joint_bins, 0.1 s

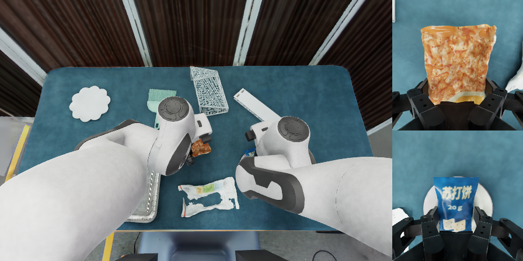R joints 2 5 0 -157 -1 162 -59, 395 -236 53, 0 -1 -100, 29 -96 0, 54. L joints -33 13 6 -138 -4 153 3, 448 24 79, 1 -2 -100, -95 -31 -1, 80. Camera 216 -15 849, 36 0 -93, -3 -100 -1

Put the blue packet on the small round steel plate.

128 131 128 128 128 131 128 162 127 138 127 137 127 128 127 123
